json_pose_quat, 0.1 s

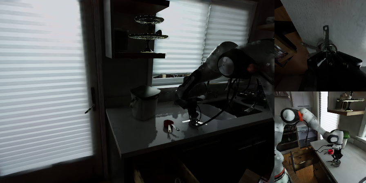R 510 -284 44, -16 -14 -98, 85 -53 -7, 0. Camera 54 616 537, 76 -59 -29, -61 -80 2
{"arm": {"position": [0.510, -0.284, 0.044], "rotation": [0.021, 0.868, 0.485, -0.107], "gripper": 0.000}}

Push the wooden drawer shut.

{"arm": {"position": [0.512, -0.277, 0.078], "rotation": [0.021, 0.866, 0.487, -0.109]}}
